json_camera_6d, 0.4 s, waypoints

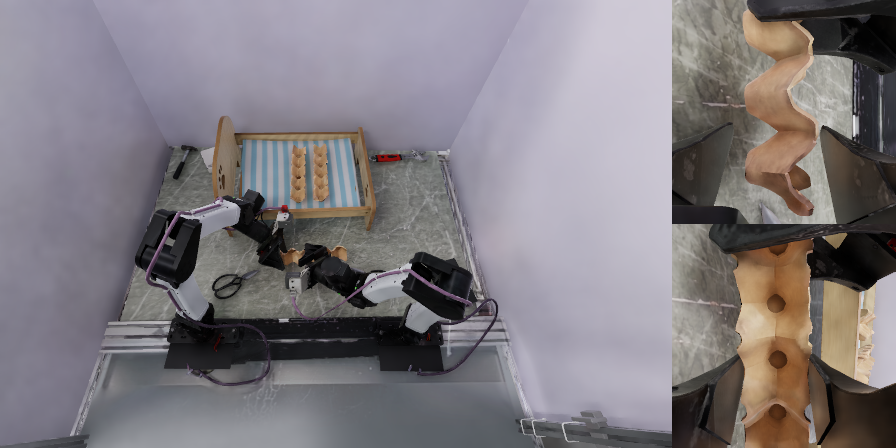R -91 95 973, -76 -32 57, -1 -86 -50, 51. L -166 107 978, 77 53 36, 5 51 -86, 76. Camera 974, 6 -51 -86
{"right": {"position": [-0.091, 0.095, 0.973], "rotation": [-0.655, 0.385, -0.651, -0.009, -0.864, -0.503], "gripper": 0.051}, "left": {"position": [-0.166, 0.107, 0.978], "rotation": [0.636, -0.677, -0.369, 0.049, 0.513, -0.857], "gripper": 0.076}}

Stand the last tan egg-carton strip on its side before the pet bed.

{"right": {"position": [-0.091, 0.095, 0.974], "rotation": [-0.655, 0.384, -0.651, -0.008, -0.864, -0.503], "gripper": 0.048}, "left": {"position": [-0.160, 0.106, 0.976], "rotation": [0.624, -0.678, -0.388, 0.029, 0.516, -0.856], "gripper": 0.076}}
